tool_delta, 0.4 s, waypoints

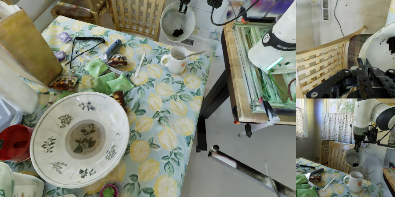R 144 398 616, 4 85 52, -24 51 -82, 6. Camera 621, 1 89 45, 100 -1 0

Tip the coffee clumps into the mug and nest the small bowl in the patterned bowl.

R519534460539485503494
